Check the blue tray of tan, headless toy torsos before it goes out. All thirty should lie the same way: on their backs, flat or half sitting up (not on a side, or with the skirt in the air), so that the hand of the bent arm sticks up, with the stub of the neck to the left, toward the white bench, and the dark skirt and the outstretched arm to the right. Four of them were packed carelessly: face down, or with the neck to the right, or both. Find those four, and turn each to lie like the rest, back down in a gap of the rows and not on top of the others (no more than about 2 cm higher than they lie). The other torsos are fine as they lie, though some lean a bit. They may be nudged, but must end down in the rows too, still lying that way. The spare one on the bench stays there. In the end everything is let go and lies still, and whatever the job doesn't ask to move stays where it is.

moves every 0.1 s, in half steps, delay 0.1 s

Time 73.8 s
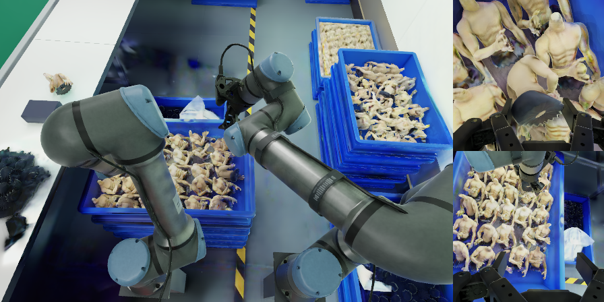C560 R495681392452586518496478597087 L413761399477596514560502580064

L500500500500500500460
L500500500500500500460
L500500500500500500460
hold
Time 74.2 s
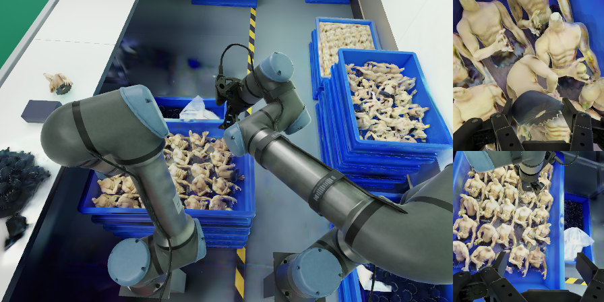C560 R495681392452586518496478597087 L413761399477596514560502580063

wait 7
L498494501506488493490
L497488503512474487490
L495482504516464481490
L496480506518464480490
L493480505518464480490
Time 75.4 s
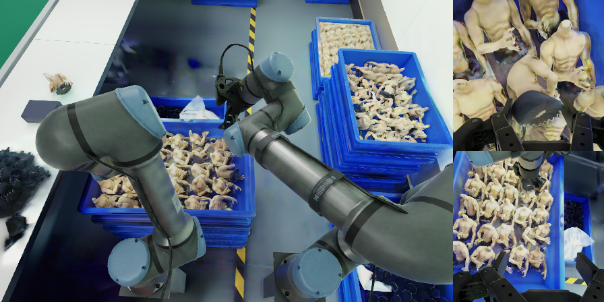C560 R495681392452586518496478597087 L413759400483597518546491588063

L494480507518464480490
L493480505516464481490
L496480506516464481490
L496480506516464481490
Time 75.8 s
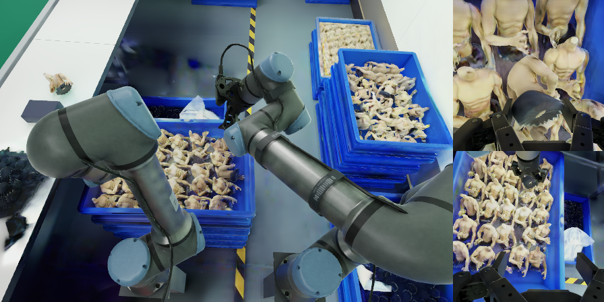C560 R495681392452586518496478597087 L412756401490596526523477595063

L496482506518466480490
L493480505518466480490
L493478505517464483490
L500456504512476498490
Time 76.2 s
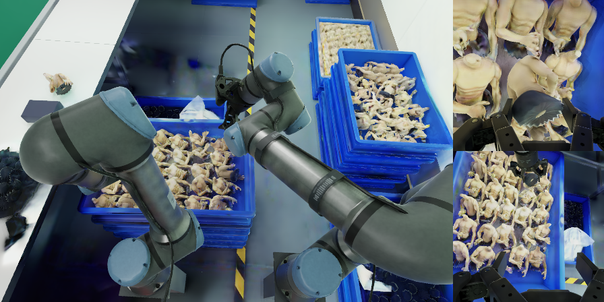C560 R495681392452586518496478597087 L411752402495594535498465594063

L505438502507488512490
L509410501502498529490
L506398500502496533490
L504428500501498525490
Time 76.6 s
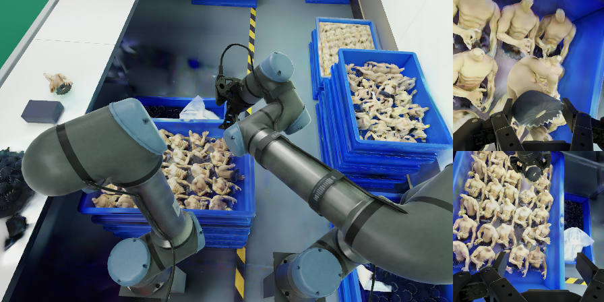C560 R495681392452586518496478597087 L412740402484591538493460592063

L501470502502498510490
hold
hold
hold
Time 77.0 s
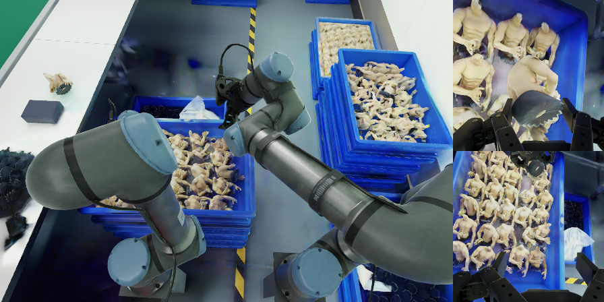C560 R495681392452586518496478597087 L412734402477589539496459591063

hold
L513486482495506487490
L527472464492512473490
L536458454491518465490
L538458454491518465490
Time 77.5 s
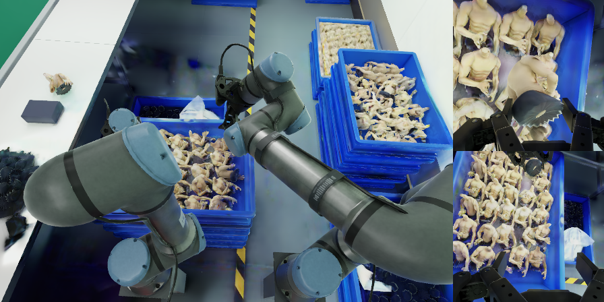C560 R495681392452586518496478597087 L415731398488592536496463593063

L536458454489518466490
L536456454489516466490
L536458454491518465490
L536456454491518465490
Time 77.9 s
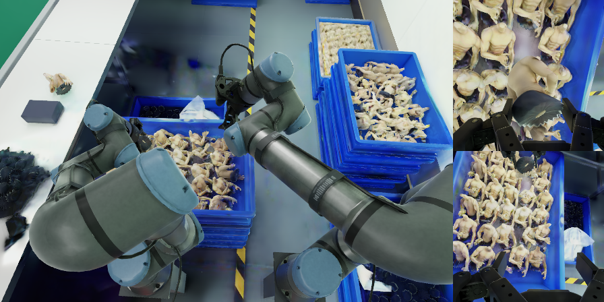C560 R495681392452586518496478597087 L422723389514595529499470596063

L536456454491518465490
L536456454490516467490
L536458454492516467490
L534458455491518465490
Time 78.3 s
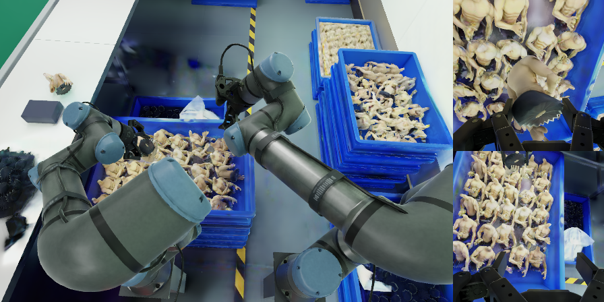C560 R495681392452586518496478597087 L429716380537590521503476597063

L534456455491518465490
L536456454489518466490
L536458454489516466490
L536458454491516465490
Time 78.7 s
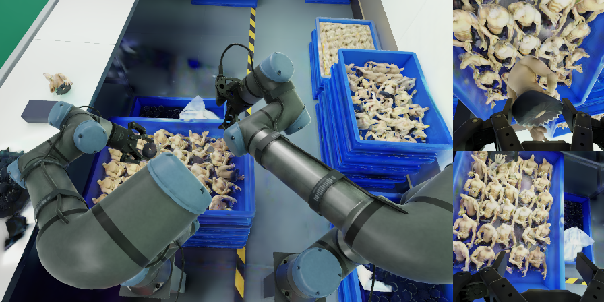C560 R495681392452586518496478597087 L436708372559580509510482598063

L535458452491516465490
L535456452491518465490
L534456453489518466490
L534458453489518466490
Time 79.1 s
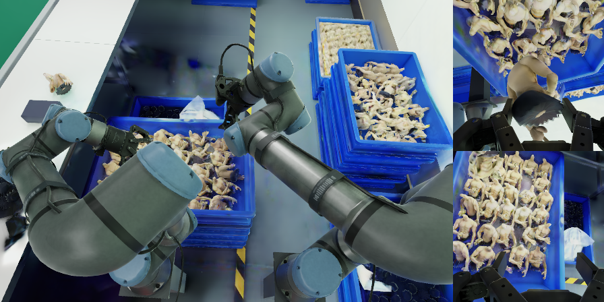C560 R495681392452586518496478597087 L443700363576565498516485597063

L534458453489518466490
L535458452490518463490
L534456453491518465490
L534458453489516466490
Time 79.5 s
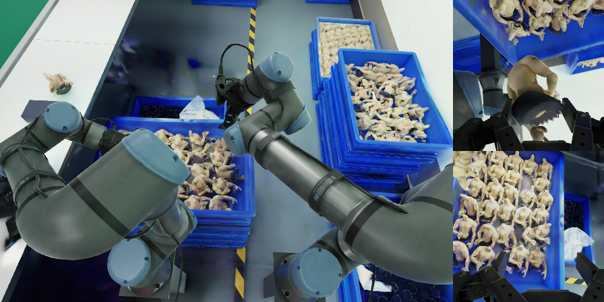C560 R495681392452586518496478597087 L449692354588546484524487596063

L521472471534528470490
L510490488577536471490
L500500500610542473490
L500500500610540473490
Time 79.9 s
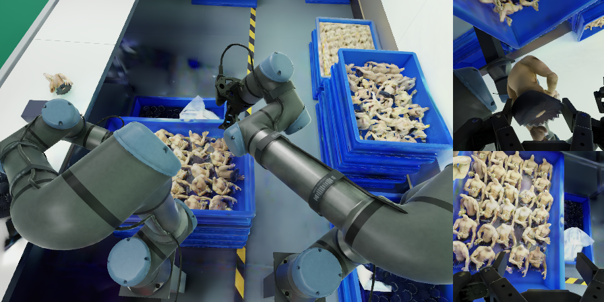C560 R495681392452586518496478597087 L452687350591534478537456582063

L500500500610540473490
L500498500610540473490
L502500499568526483490
L502498499528512494490
